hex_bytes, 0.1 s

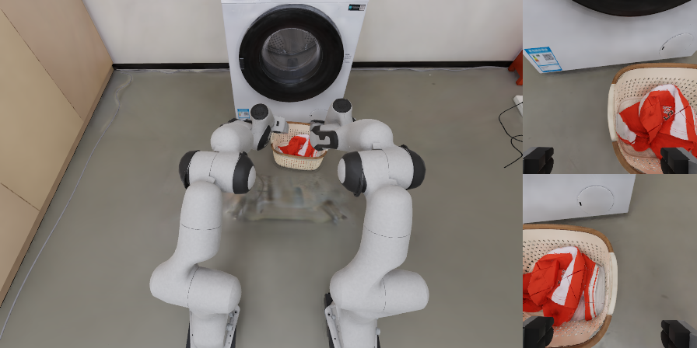R 294 1032 929, 5 94 33, 98 2 -19, 78. L 4 1032 963, 11 87 47, 98 -2 -20, 78. Camera 1307, -2 82 57, 100 3 0

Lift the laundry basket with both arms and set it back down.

80480281F800800800000804804824800800800000
